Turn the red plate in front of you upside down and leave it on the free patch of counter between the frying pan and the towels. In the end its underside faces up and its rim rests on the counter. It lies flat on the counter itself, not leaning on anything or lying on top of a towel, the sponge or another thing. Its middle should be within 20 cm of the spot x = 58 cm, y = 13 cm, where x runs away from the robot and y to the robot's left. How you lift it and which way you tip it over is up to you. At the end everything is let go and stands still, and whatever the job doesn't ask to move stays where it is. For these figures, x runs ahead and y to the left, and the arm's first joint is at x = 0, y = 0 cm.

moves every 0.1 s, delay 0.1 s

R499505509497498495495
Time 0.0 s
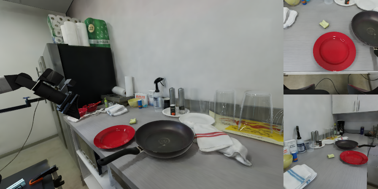C512 R413547390551570549569500428073

R499509518494496489495
R498517529491495485490
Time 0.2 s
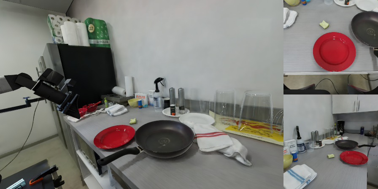C512 R413546391552569550570499429068

R499527534487495483500
R503527524488498486500
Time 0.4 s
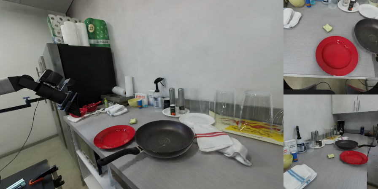C512 R411547397555566551573492432062

R508530526487499485496
R509534528486499483495
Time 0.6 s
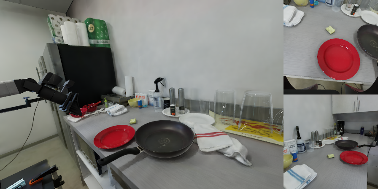C512 R410548402558564551574484435060

R508533524486500485500
R504536527485498485496
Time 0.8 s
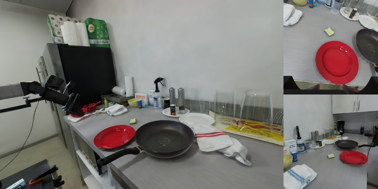C512 R410551407562561549574476437053

R505536527485498483494
R505532523487499485500
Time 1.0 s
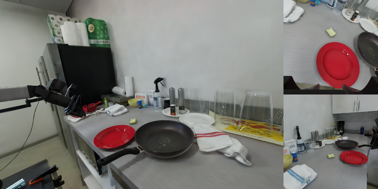C512 R410554411565559547573468440048

R503537525486498484496
R503538526486498483493
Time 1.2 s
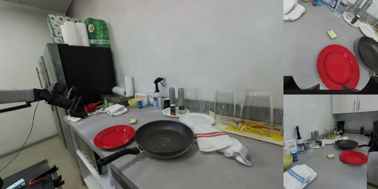C512 R410558416569556546572460443047

R503534522487498485500
R501538523486497484496
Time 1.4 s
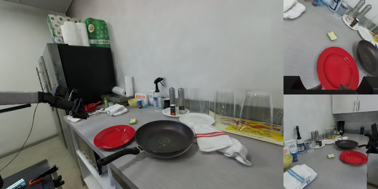C512 R410561421572553545569452446042

R502539524486497483493
R502536519487497485500
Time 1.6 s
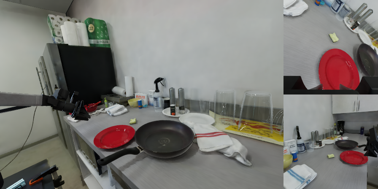C512 R410564425575550545567445450036

R500541520486497484496
R500543519485497482493
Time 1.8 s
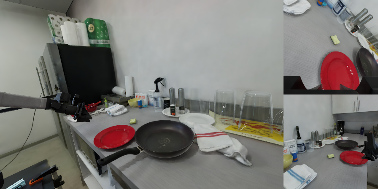C512 R409569429577546544564438454036

R501539516487497484500
R501543512486496484500
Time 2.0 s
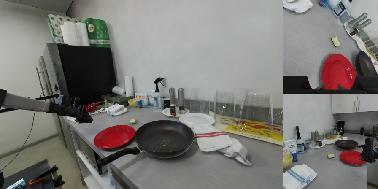C512 R409573433579542544560432458030

R504539507487497484500
R505536506488497484500
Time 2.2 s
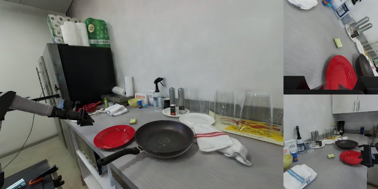C512 R409578435581539544556426463032

R505534501488497486500
R505531497489497488500
